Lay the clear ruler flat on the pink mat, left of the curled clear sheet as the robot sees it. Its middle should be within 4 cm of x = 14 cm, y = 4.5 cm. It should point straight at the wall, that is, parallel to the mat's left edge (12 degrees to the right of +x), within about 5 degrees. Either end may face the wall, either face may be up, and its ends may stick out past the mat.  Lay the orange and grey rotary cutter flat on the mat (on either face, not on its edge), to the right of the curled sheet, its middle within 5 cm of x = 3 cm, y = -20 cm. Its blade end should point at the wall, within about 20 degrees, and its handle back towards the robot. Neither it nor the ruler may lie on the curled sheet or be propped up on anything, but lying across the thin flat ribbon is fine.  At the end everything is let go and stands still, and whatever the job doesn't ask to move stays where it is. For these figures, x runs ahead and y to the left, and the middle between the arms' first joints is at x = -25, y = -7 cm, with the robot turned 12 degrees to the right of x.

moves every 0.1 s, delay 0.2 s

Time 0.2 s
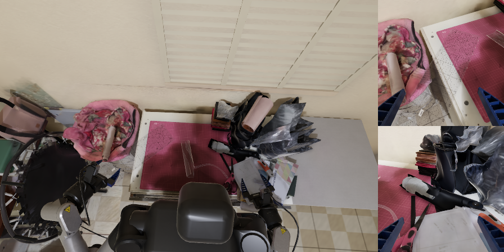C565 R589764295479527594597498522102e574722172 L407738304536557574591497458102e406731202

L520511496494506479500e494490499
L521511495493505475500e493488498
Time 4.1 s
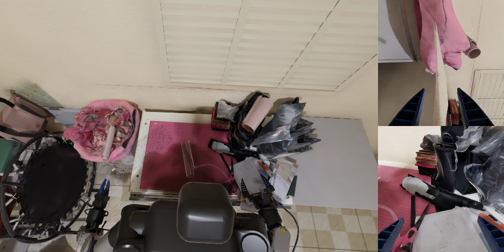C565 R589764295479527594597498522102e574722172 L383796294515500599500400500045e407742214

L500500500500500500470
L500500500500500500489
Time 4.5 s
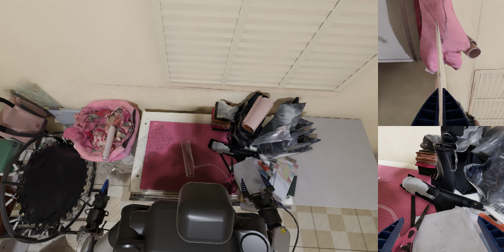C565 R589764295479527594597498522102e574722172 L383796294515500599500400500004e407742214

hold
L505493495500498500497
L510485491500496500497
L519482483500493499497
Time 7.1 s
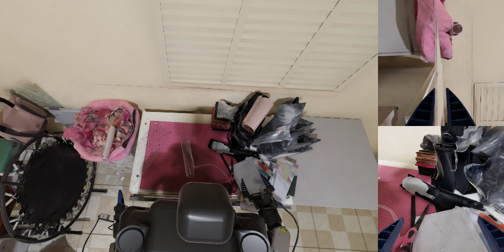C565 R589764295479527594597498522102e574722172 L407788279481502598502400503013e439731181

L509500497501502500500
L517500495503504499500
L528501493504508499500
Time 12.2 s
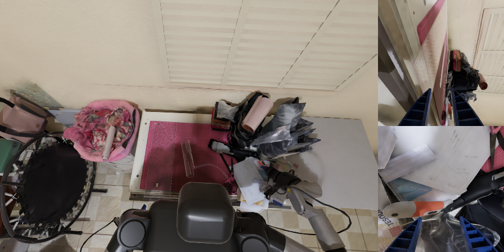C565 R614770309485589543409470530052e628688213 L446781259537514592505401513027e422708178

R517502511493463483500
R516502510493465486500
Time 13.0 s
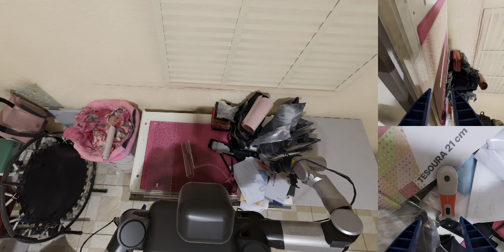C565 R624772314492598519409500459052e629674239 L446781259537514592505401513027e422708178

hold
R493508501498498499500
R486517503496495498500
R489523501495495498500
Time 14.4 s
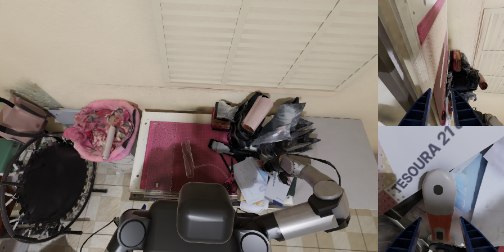C565 R618787316493599514412500453052e622669258 L446781259537514592505401513027e422708178

hold
R500500500500500500460
R500500500500500500460
R500500500500500500462
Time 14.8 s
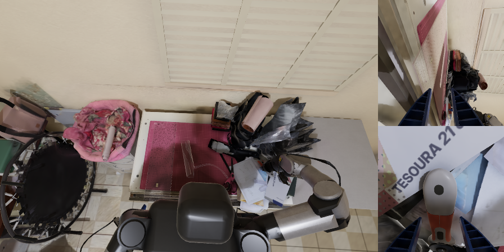C565 R619787316493599514412500453037e622669258 L446781259537514592505401513027e422708178

R500500500500500500472
R500500500500500500472
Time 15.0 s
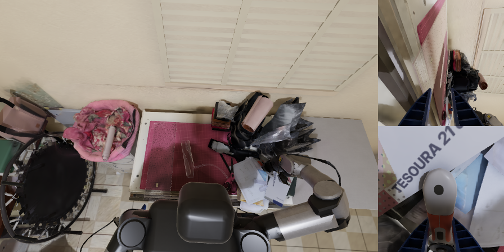C565 R619787316493599514412500453028e622669258 L446781259537514592505401513027e422708178

R500500500500500500472
R502489497
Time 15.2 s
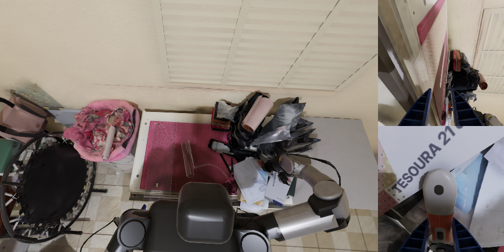C565 R619787316493599514412500453028e623668258 L446781259537514592505401513027e422708178

R503479495
R496468496501501500490
R489463495502502501490
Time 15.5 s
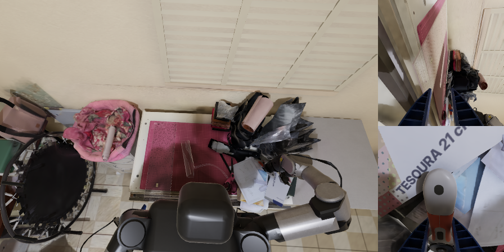C565 R620783315493599512412500453028e624668254 L446781259537514592505401513027e422708178

R465474499504505502490
R445487501504508502490
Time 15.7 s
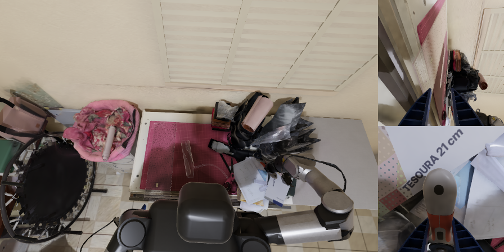C565 R619776312494599512411500455028e626669247 L446781259537514592505401513027e422708178

R434495499503507501490
R434500498502507501490
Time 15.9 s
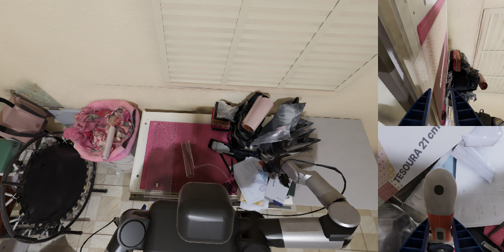C565 R608774313494599515407501463028e627670245 L446781259537514592505401513027e422708178

R433503495501506501490
R435505494501507500490
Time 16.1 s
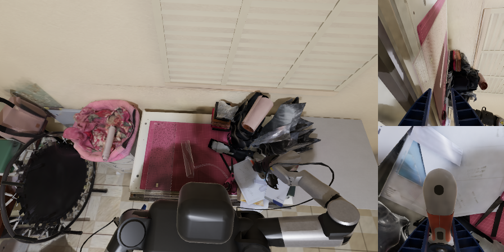C565 R595773313495598518405501470028e624666250 L446781259537514592505401513027e422708178

R434505493501507500490
R433505492501507500490
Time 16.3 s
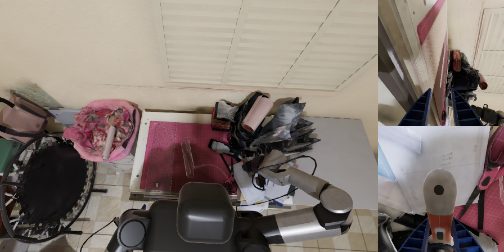C565 R582774313496598520403501478028e618660259 L446781259537514592505401513027e422708178

R430505492501507501490
R430505492501507500490e443499551
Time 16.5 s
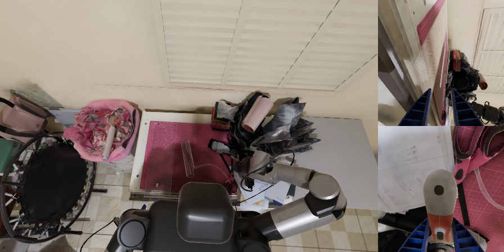C565 R570774313498598522401501485028e609657270 L446781259537514592505401513027e422708178

R433505493501506500490
R435505494501506500490
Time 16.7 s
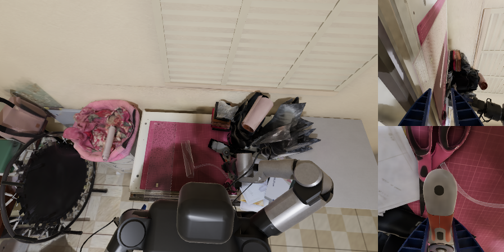C565 R556775313499597523400501493028e599656280 L446781259537514592505401513027e422708178

R446513497504505500490
R455521498507504501490e458534530
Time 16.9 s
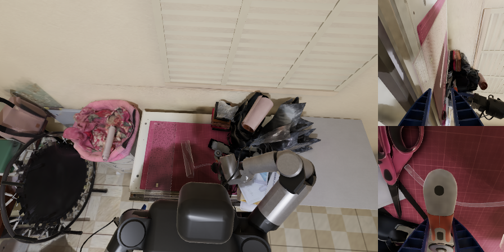C565 R543776312501597524400501499028e586658289 L446781259537514592505401513027e422708178

R477529495507502500490e477545525
R490532495507500500490
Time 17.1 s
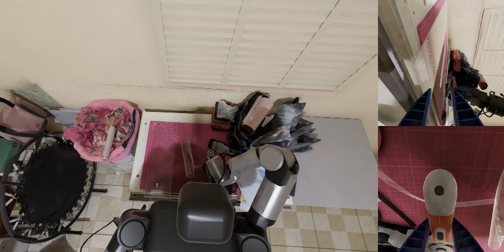C565 R534780313502595530400501503028e578664295 L446781259537514592505401513027e422708178

R500527495505500500490
R500521494502500500490
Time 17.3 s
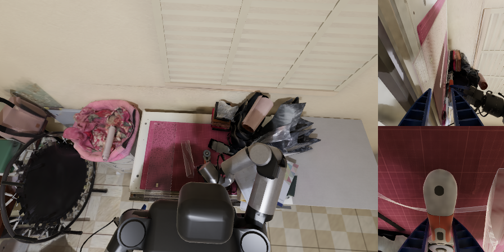C565 R531786313502593536400501503028e575673299 L446781259537514592505401513027e422708178

R500511496e511529503
R499504496
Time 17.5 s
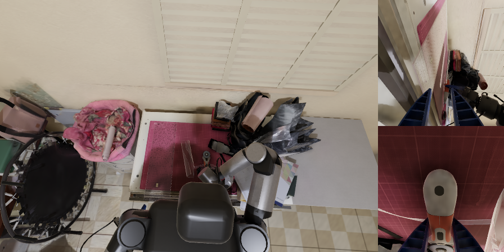C565 R532790313502592539400501503028e576681301 L446781259537514592505401513027e422708178

R499501498
hold
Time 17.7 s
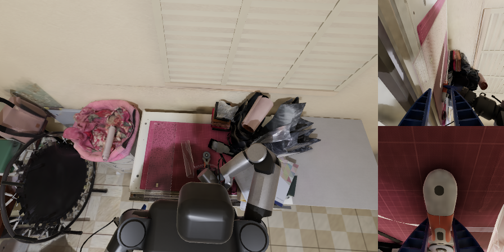C565 R531791312502592539400501503028e577684301 L446781259537514592505401513027e422708178

hold
hold
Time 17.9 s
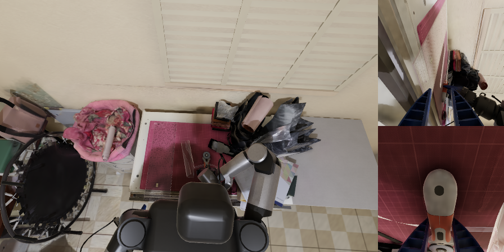C565 R531791312502592539400501503028e577685301 L446781259537514592505401513027e422708178

hold
R500501499500500500522
R500501499500500500522
R500500499500500500518
hold
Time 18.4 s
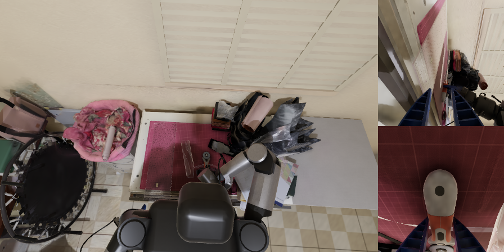C565 R531791312502592538400501503046e577685301 L446781259537514592505401513027e422708178

hold
hold
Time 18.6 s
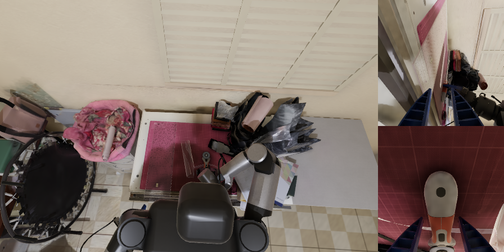C565 R531791311502592538400500503049e577685301 L446781259537514592505401513027e422708178

hold
R500487500499500500500
R501475498496500500500
R503463501494499501500
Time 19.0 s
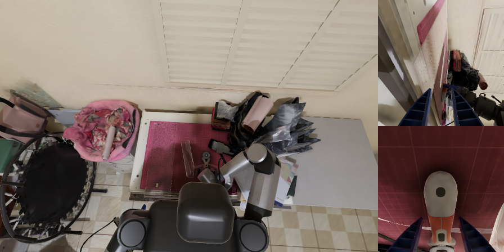C565 R532790311503593537400501504049e578682301 L446781259537514592505401513027e422708178

R507456503493500501500
R508461506494501502500e530473481
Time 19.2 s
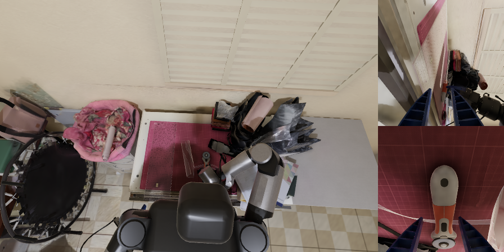C565 R533783310502595531400502502049e582676298 L446781259537514592505401513027e422708178

R508470507495500502500e528484483
R505486504
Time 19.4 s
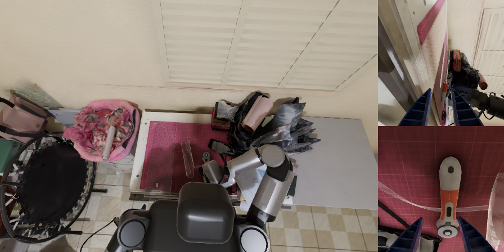C565 R535775310502596526400501502049e588670294 L446781259537514592505401513027e422708178

R500494505
R499499501
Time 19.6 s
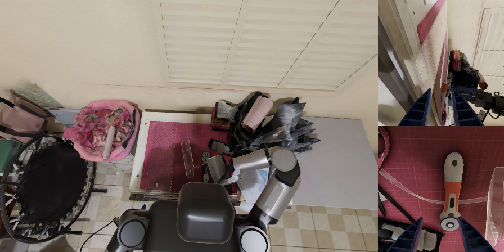C565 R537772311501597524400501503049e591668292 L446781259537514592505401513027e422708178

R499499501
hold
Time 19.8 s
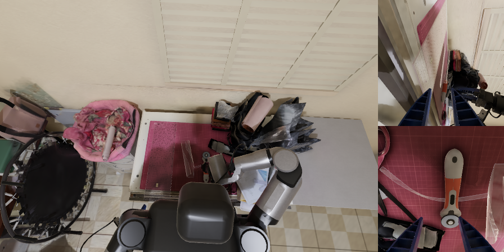C565 R537771311501597524400501503049e592667292 L446781259537514592505401513027e422708178

hold
hold
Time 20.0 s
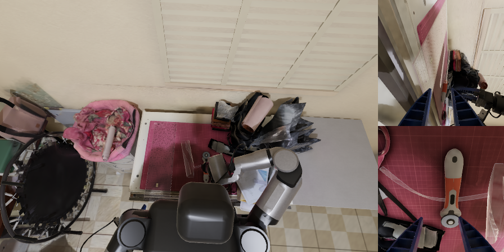C565 R537771311501597524400501503049e592667292 L446781259537514592505401513027e422708178

hold
hold
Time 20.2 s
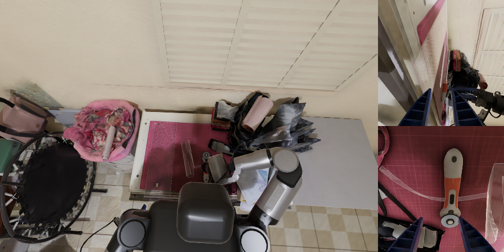C565 R536771311501597524400500503049e592667292 L446781259537514592505401513027e422708178

hold
hold
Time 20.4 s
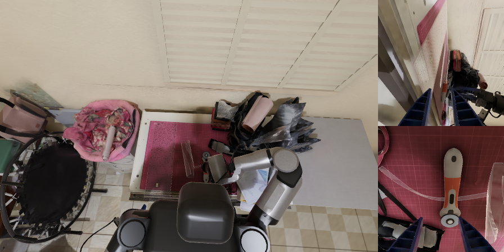C565 R536771311501597524400500503049e592667292 L446781259537514592505401513027e422708178

hold
hold
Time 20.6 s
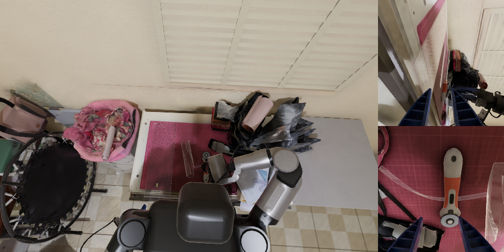C565 R536771311501597524400500503049e592667292 L446781259537514592505401513027e422708178

hold
hold
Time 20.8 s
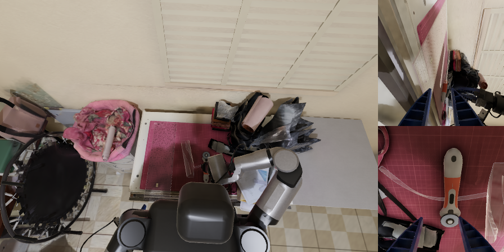C565 R536771311501597524400500503049e592667292 L446781259537514592505401513027e422708178

done
